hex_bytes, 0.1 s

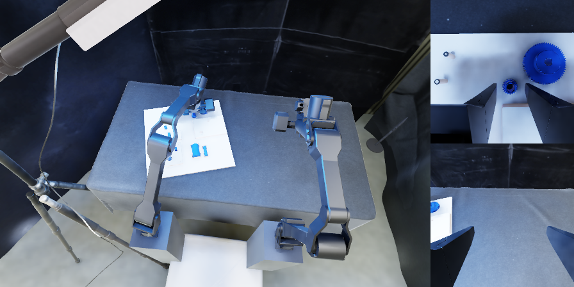R 296 667 502, 5 64 76, 100 2 -8, 86. L -90 903 718, -8 92 39, 98 1 17, 33. Camera 952, 1 86 51, 100 -2 0

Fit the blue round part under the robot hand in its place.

8008008008008008000007F780381A8008008009E3
